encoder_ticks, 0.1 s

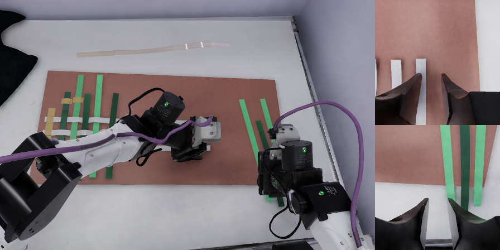R joints 7 52 33 -42 3 4, 198 -287 82, 50 1 -86, 4 -100 2, 26. L joints -47 124 79 1 39 26, 288 -133 42, -6 -84 -54, -100 4 6, 31. Camera 18 -1 847, 39 -12 -91, -4 -99 11
2124,2637,2428,1574,2083,2090,26,1508,3454,2942,2063,2489,2345,31

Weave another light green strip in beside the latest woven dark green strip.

2037,2662,2386,1600,2002,1961,26,1503,3484,2970,2113,2474,2334,32
